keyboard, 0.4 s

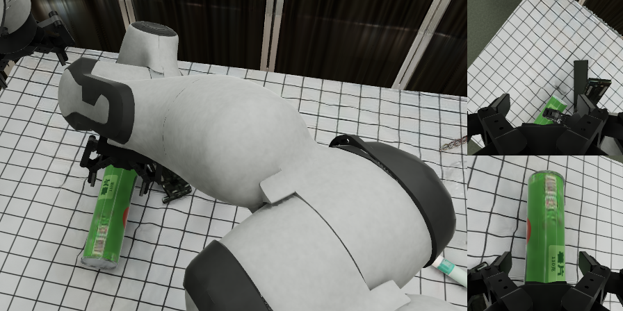R -221 779 389, -31 87 -37, -95 -31 7, 85. L -309 536 467, -12 97 21, 87 0 49, 85. Camera 864, 0 86 51, 100 0 0

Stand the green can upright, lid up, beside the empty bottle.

R> r1
